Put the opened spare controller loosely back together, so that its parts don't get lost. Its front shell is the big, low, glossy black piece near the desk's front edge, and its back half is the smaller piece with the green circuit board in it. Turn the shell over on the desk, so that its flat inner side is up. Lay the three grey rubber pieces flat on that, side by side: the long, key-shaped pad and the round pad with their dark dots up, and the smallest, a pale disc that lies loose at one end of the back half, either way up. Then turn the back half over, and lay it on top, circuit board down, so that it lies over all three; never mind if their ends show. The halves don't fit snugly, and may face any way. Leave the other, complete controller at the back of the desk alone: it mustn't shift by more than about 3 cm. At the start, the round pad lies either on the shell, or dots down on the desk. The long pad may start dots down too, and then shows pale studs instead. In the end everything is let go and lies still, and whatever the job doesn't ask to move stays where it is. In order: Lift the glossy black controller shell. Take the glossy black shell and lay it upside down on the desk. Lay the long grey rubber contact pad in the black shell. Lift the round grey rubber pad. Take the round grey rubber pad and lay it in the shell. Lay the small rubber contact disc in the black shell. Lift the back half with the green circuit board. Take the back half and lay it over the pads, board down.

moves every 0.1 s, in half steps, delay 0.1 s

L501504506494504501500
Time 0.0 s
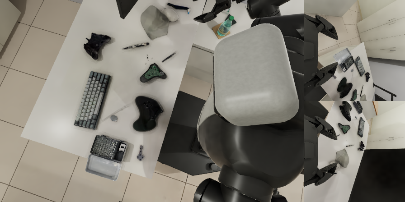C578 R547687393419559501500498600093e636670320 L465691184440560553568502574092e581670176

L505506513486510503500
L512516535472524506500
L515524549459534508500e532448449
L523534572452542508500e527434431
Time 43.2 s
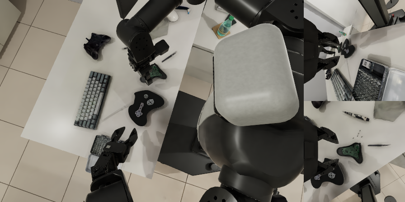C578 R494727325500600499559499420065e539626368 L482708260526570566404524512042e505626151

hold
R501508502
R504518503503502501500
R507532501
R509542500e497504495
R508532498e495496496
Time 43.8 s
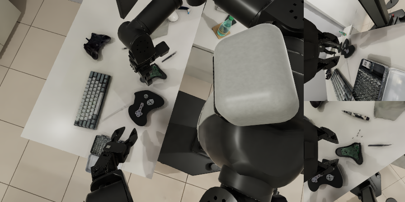C578 R495732325500600499558499419065e539627367 L482708260526570566404524512042e505626151

R505520504
R497508504500500500460
R500504500500500500460
R500502500500500500460
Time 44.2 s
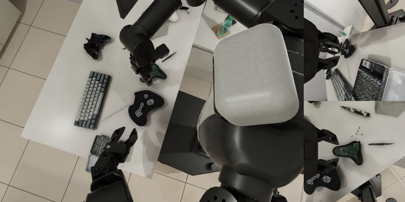C578 R495734326500600500559500419050e538627367 L482708260526570566404524512042e505626151

R502502499500500500460
R502496499500500500460e496484500 L499498503502498495500
R502490499500500500460e495480503 L499498503503494489500
R502472504 L498496505507484478500
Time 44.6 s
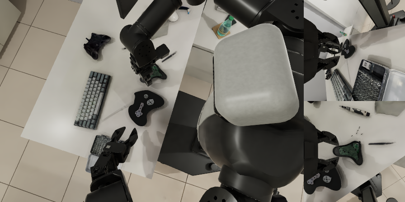C578 R495734325500600499559499419050e538625367 L482707260527568568404528511042e505627152

R496460502 L502492508511478469500
R496454500494506501490 L500494509511476465500
R493450495490512503490 L501494511511476460500
R492454493480522506490 L502490512511476458500
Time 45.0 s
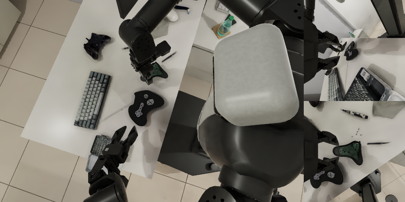C578 R496726325500600496555497417050e541622371 L483704263531554578414551498042e505628152

R491456482472528506490 L502490512511478458500
R495460482467534502490 L503490514510480456500
R495462473464536501490 L504488516510480456500
R493464474463536499490 L505488518509484454527
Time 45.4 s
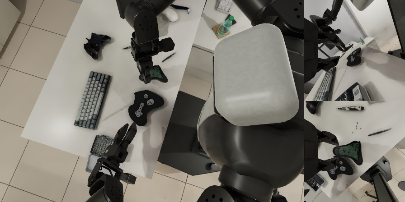C578 R494717320494596474535477409050e550621378 L483700266533536587436577492042e504632154

R496464471462534497490 L507490517511486453527
R494462467461534496490 L506488520511488453537
R495462466460532494490 L509490518509490452525
R494464467461532491490 L506488520508492451515
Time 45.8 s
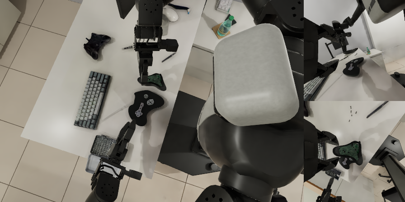C578 R493709313487585450511451414050e559623383 L485697270535517592467594495081e503638158

R493464465462530489490 L507488517509494450506
R493464465461528487490 L505488518510496451500e495546537
R494464467460528485490 L505488518509498452500e495546541
R493466470459526483490 L501486520510500451500
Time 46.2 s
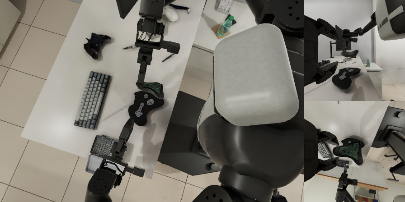C578 R492701305482569430488428432050e565626385 L487693273535498593504600501086e501645166

R493466470459524483490 L500488518510502451500
R491466471460522481490e514534497 L500492518510504451500
R494466472459520479490e512536493 L501492515510506451500
R495470473456518478490 L502494517508508455500
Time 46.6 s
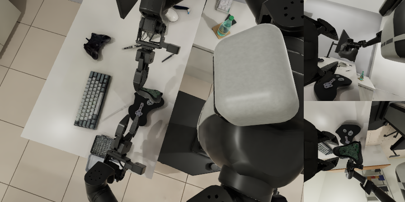C578 R490693298478548415468414459050e568631385 L487690276534477591540591508086e498653177

R498472474456516476490 L502494517507508458500
R497480481460514476490 L505494522505506470500
R500486484464510479490 L511496528503504480500
R499492489475506484490 L508494523502502490500
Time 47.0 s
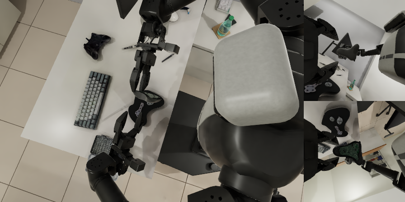C578 R489687294475525406452413490050e567636383 L488688280531465588560579510086e496657187

R501496493485504490490 L507496517e487490509
R501496497493502495490 L501498506e488486502
L507504501
L502504499
